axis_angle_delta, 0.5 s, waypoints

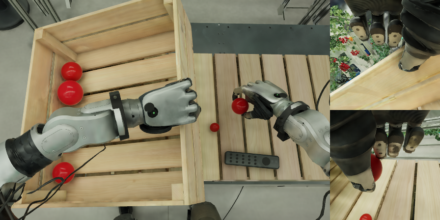R 293 -249 411, -7 26 -96, -98 -20 1, 33, tips -7 -81 135, -10 -130 139, 3 -89 86, 15 -87 85, 32 -94 83. L 282 -96 529, 36 -39 -85, -13 -92 37, 7, tips 2 90 129, 0 111 132, 9 87 86, 22 90 85, 38 96 78. Camera 138 -24 986, 29 -7 -95, -15 -99 3

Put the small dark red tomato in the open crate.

right position: 0.0 0.0 0.0; rotation: -0.50 -0.12 -0.86 0.1; gripper: 2.5; thumb: 0.0 0.0 0.0; middle: 0.0 0.0 0.0
left position: -0.8 -5.3 -8.3; rotation: 0.98 -0.18 0.01 14.4; gripper: 0.0; thumb: 0.0 0.0 0.0; index: 0.0 0.0 0.0
